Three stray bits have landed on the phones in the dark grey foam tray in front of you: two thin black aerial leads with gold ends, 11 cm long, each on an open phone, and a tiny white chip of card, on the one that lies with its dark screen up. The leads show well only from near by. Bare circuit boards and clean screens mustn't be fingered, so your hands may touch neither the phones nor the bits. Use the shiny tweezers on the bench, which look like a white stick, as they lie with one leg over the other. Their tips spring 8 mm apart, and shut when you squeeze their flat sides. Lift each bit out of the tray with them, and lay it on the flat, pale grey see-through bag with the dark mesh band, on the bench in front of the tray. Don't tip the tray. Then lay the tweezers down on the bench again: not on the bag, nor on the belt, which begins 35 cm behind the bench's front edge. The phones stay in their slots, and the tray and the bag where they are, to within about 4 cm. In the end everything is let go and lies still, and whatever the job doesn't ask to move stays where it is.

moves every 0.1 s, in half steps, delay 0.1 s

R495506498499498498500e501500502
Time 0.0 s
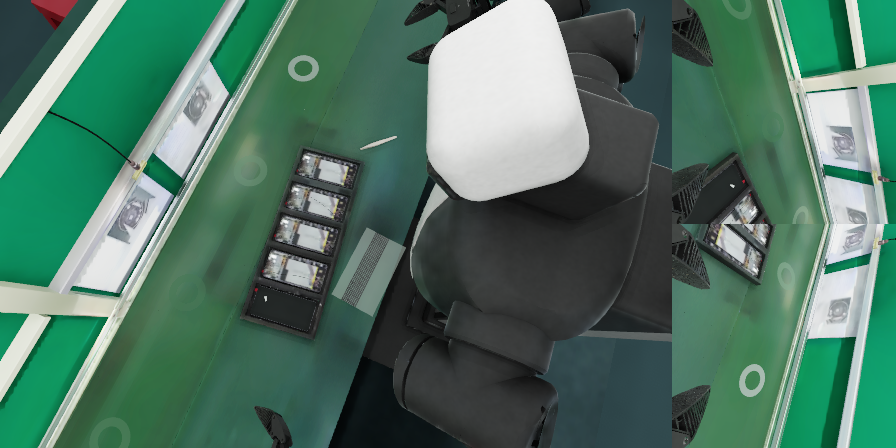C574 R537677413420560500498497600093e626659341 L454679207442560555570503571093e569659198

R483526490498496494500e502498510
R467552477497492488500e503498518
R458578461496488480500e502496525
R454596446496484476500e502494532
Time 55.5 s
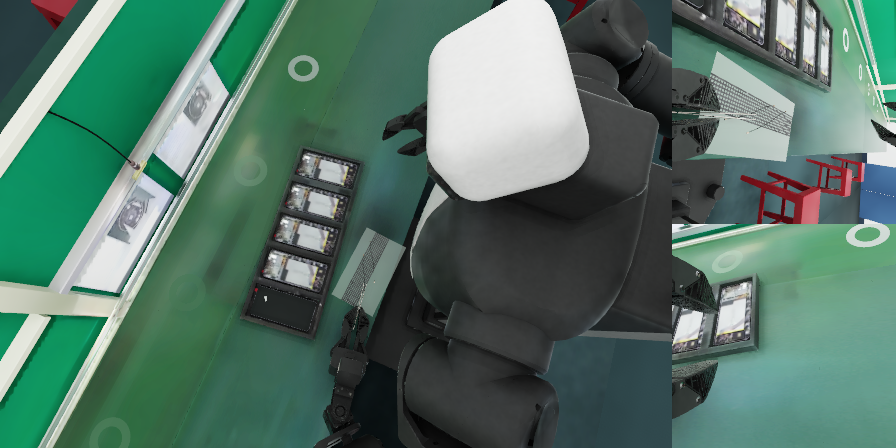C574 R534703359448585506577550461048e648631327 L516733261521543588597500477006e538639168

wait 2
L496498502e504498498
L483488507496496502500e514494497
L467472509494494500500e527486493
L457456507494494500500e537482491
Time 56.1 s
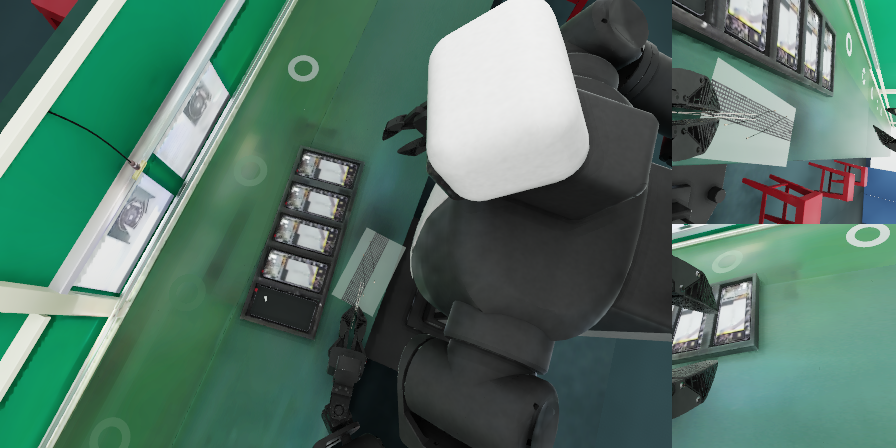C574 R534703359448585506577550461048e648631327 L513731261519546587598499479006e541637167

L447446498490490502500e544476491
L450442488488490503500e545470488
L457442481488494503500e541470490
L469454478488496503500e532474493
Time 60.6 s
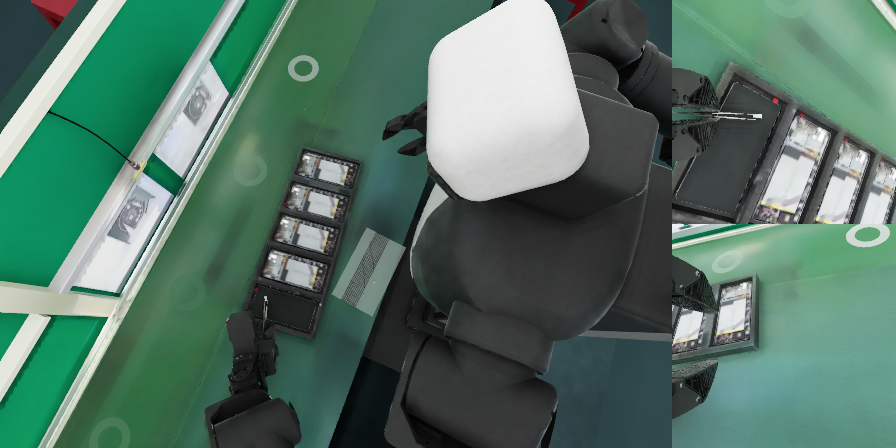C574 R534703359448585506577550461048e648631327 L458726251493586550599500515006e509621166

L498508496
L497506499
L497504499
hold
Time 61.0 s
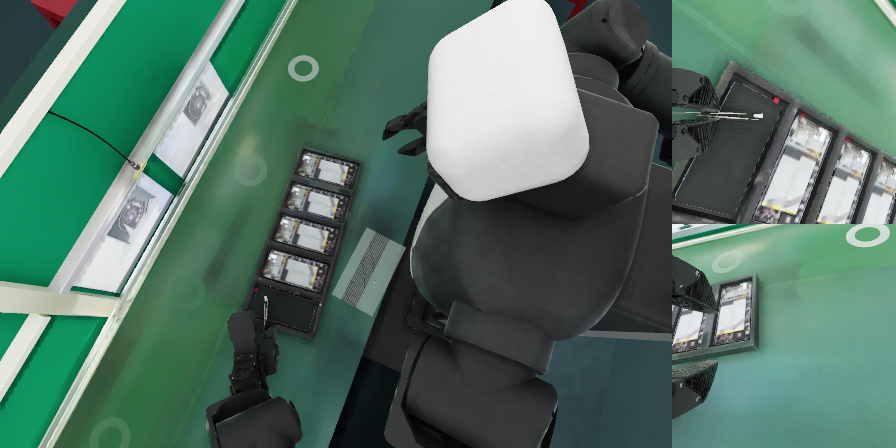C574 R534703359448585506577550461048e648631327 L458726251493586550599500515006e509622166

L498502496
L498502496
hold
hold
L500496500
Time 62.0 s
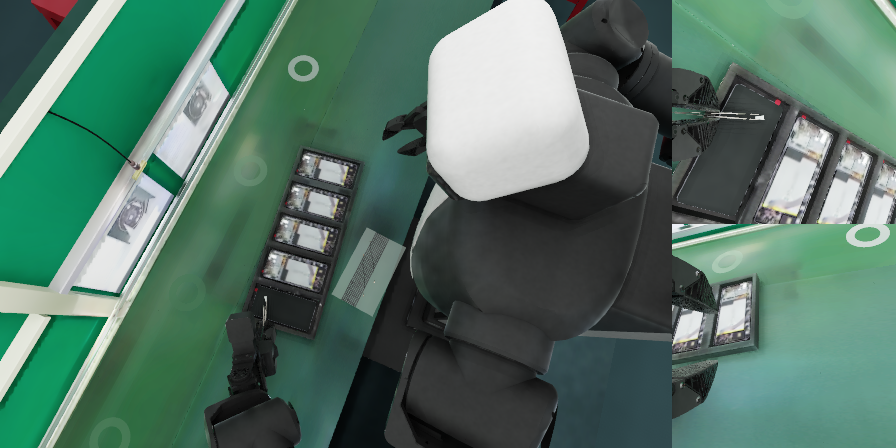C574 R534703359448585506577550461048e648631327 L457726250492587550599500515006e509622166

L502506504
L501506502
hold
hold
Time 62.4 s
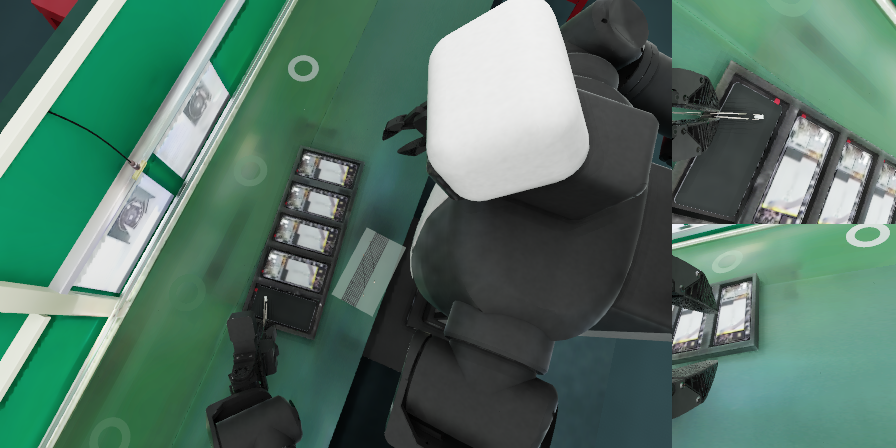C574 R534703359448585506577550461048e648631327 L458727251493586550599500515006e510623167

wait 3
L500502500
L500502500500500500495
L500502500500500500495
hold
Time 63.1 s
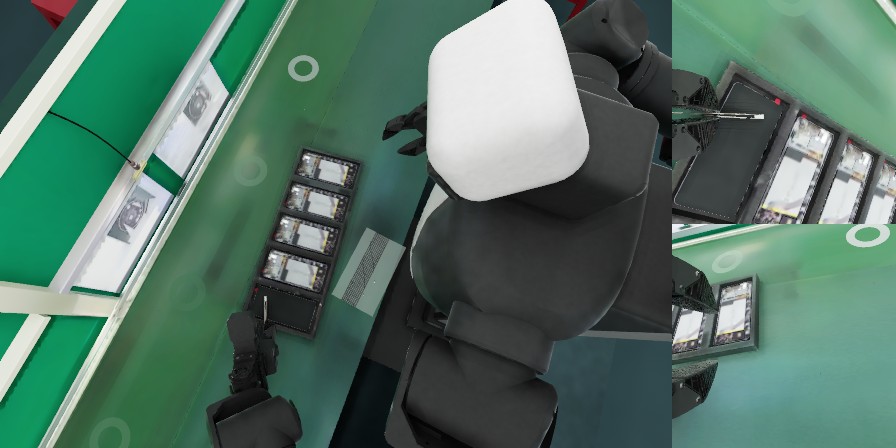C574 R534703359448585506577550461048e648631327 L457727251493586550599500515004e509623166

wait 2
L500488500500500500509
L500476500
L498472501
L505476502
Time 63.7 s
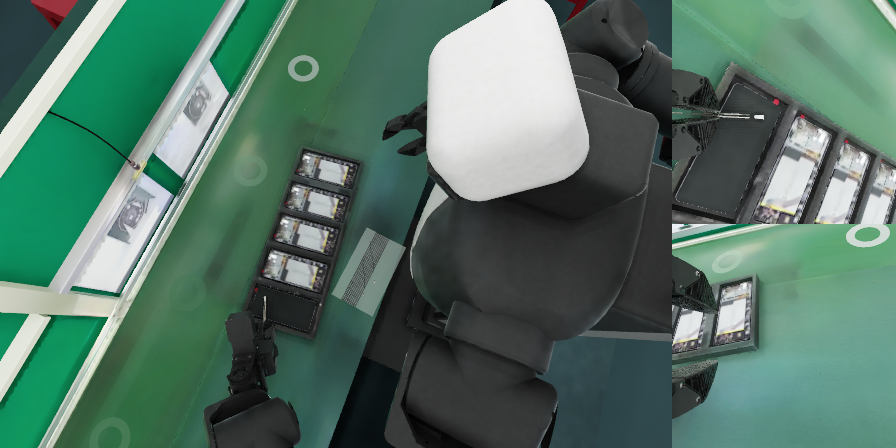C574 R534703359448585506577550461048e648631327 L457724251493587550599500515004e508620166

L512478504
L509484505
L503492503
L501498502
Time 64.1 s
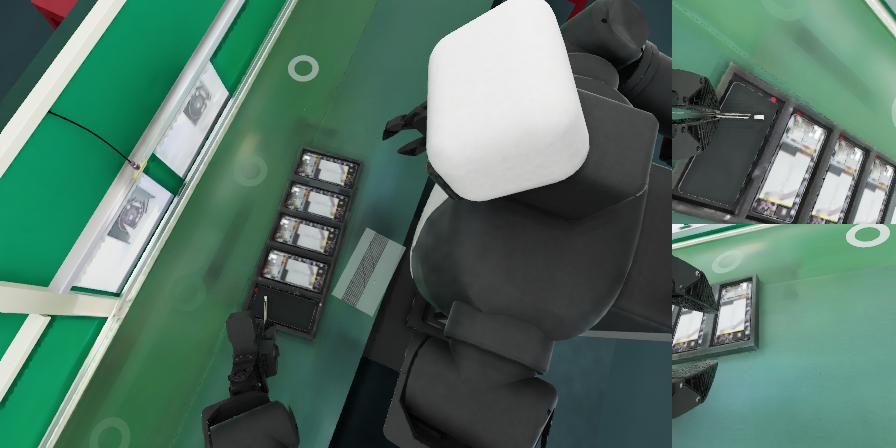C574 R534703359448585506577550461048e648631327 L459722250492587549599500515004e507615165

L502498504
L500498504
L499498503
hold
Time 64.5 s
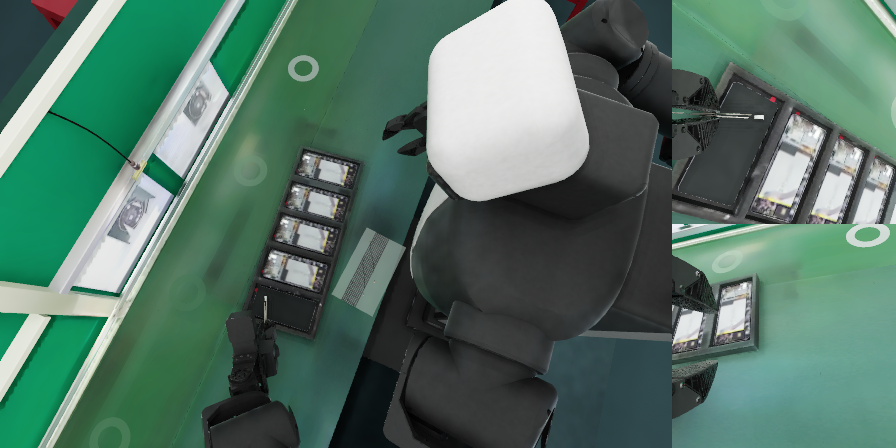C574 R534703359448585506577550461048e648631327 L459722251492587550599500515004e507615165

hold
L502500504e502502499
L503502514507500501500e510510498
L508504525517500499500e521524498
L511510526523500499500e533536497
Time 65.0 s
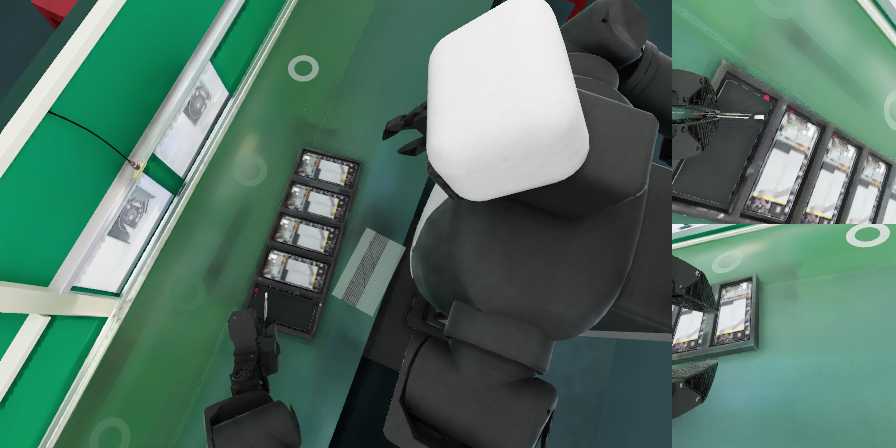C574 R534703359448585506577550461048e648631327 L460721255493583555599499514004e510618165

L514512524524500501500e544544497
L525514524528500499500e553548498
L536514520530502500500e563550500
L548518506529502501500e574550502
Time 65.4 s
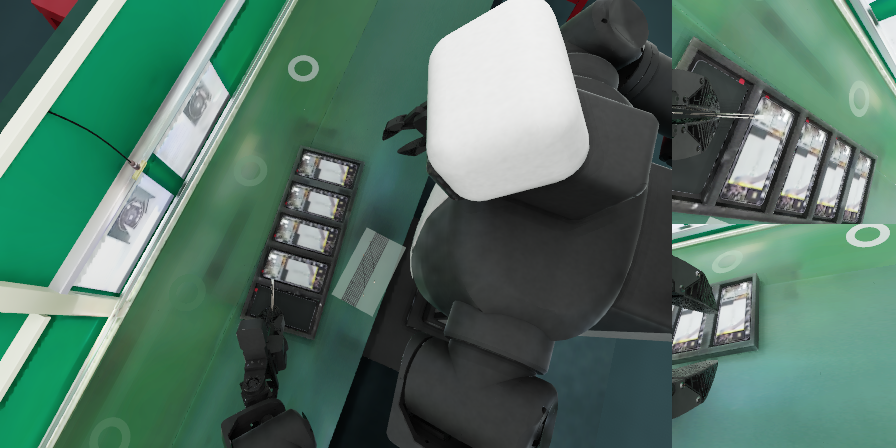C574 R534703359448585506577550461048e648631327 L466723261494567574599498510004e522628165

L561520496527502502500e582546505
L575520488525504503500e586540508
L590522482520506502500e589534511
L599522478518506501500e589528515
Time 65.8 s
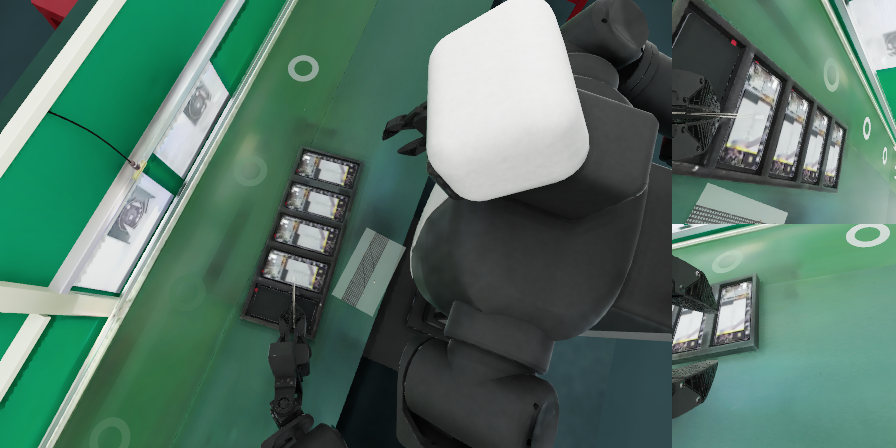C574 R534703359448585506577550461048e648631327 L480725260496554584600500505004e536635166

L605518476515506500500e585520517
L606518474511506500500e579512517
L599514477508506499500e570508517
L586510482507506497500e556504516
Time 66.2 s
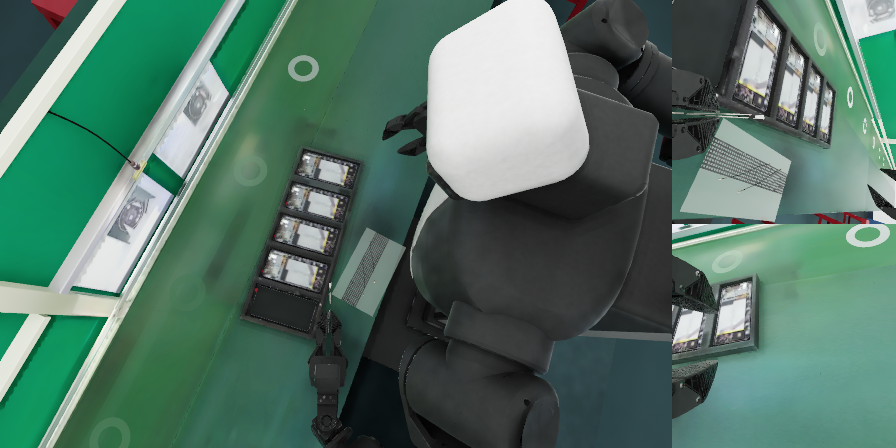C574 R534703359448585506577550461048e648631327 L502728257501546589600500498004e551638169

L566506486506504498500e542502513
L539506490e525500507
L515504494e510498502
L503502497
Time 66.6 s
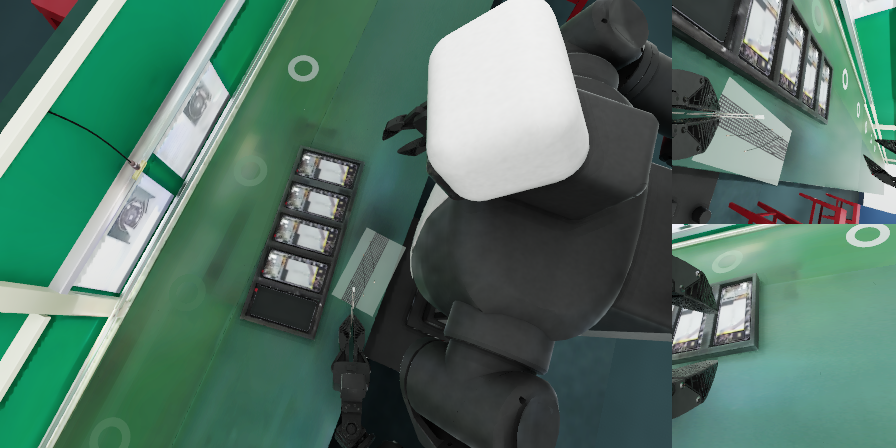C574 R534703359448585506577550461048e648631327 L512728255504544590600499496004e558639171

hold
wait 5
L499508498
L499514498
L499514503
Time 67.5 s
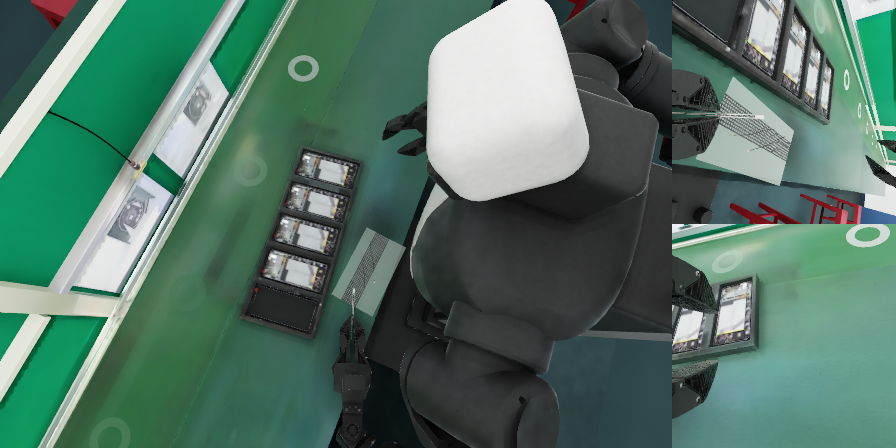C574 R534703359448585506577550461048e648631327 L511730254503544590600500497004e558639172

L502512504
L502512504
L501512502
L501510502
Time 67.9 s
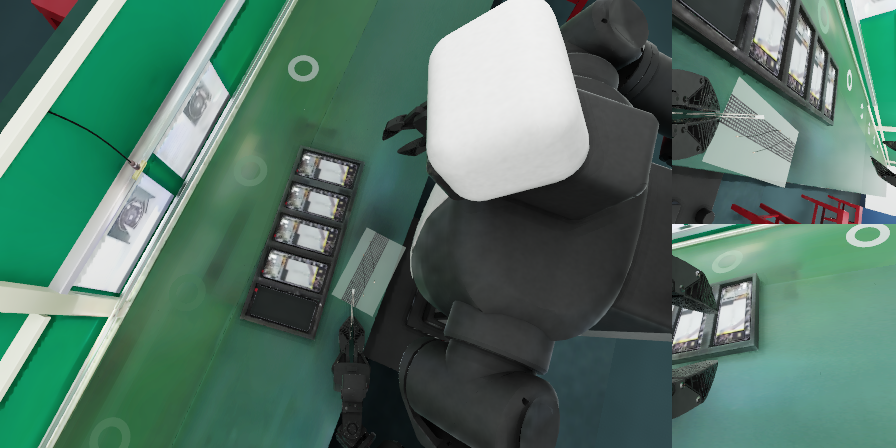C574 R534703359448585506577550461048e648631327 L511732254503544590600500497004e558641173

L501508502
L502504504
L502504504
L502508504
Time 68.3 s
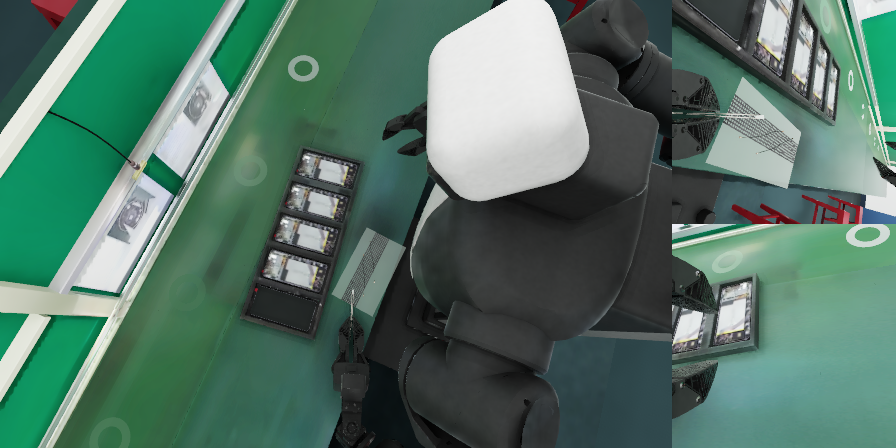C574 R534703359448585506577550461048e648631327 L511734254503544590600500497004e557642174

L502508504
L502508504
L501508502
L501508502
